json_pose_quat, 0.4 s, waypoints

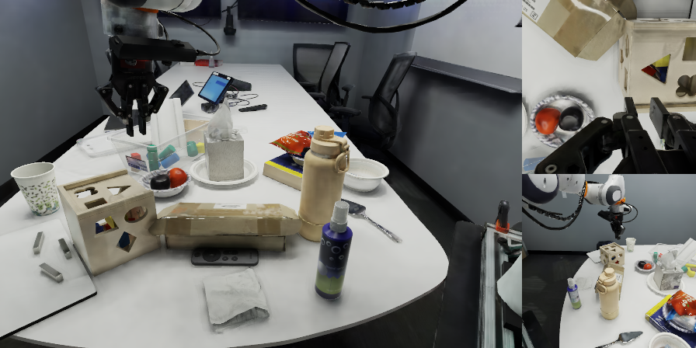R 735 215 252, 8 6 -100, 23 97 7, 21. Camera 189 568 450, 50 -75 -44, -82 -57 3
{"arm": {"position": [0.735, 0.215, 0.252], "rotation": [0.035, 0.115, 0.992, 0.032], "gripper": 0.021}}

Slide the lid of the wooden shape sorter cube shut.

{"arm": {"position": [0.733, 0.216, 0.274], "rotation": [0.038, 0.114, 0.992, 0.021], "gripper": 0.080}}
